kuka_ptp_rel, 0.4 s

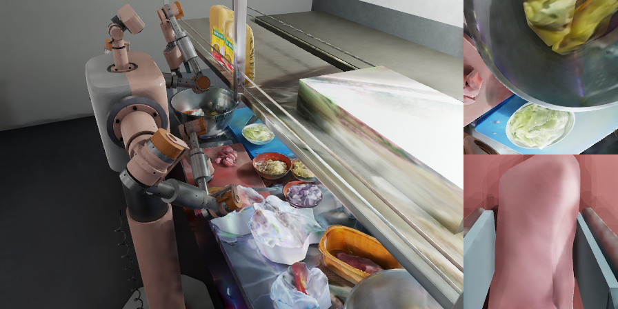R joints 134 -106 -156 -90 21 107 53, 268 67 43, 32 13 -94, 38 -92 1, 29. L joints 13 100 60 121 -95 149 -47, 305 453 361, 28 2 -96, 62 76 19, 78. Camera -67 -1056 962, 31 77 -56, 93 -37 0

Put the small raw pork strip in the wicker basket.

R: PTP_REL {A1 0.93, A2 5.94, A3 6.84, A4 -8.06, A5 -3.53, A6 2.32, A7 -4.21}
R: GRIP(26.9)
